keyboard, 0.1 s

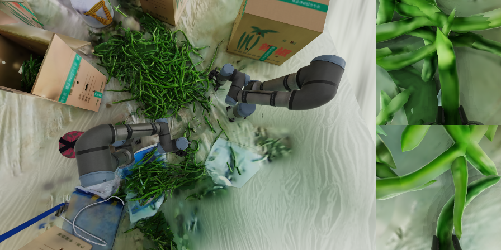R 245 1121 415, 0 100 0, 53 0 85, 15. L -38 1137 -45, -1 100 0, -99 -1 14, 16. Camera 1154, 0 100 8, 100 0 0

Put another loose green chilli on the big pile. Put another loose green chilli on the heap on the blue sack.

R> r11 x1 L> r10 x1
